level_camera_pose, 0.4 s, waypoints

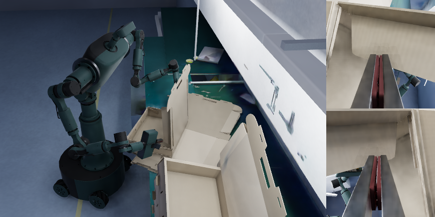R -15 1132 1334, 63 37 68, -25 93 -27, 0. L 114 1119 1711, 9 36 -93, 13 -93 -35, 0. Camera 1277, 0 56 83, 100 0 0
R496783583563537568475593473000 L528780678509536407513407465000

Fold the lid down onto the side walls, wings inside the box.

R492782580563539567474592471000 L531774682508535407524408468004
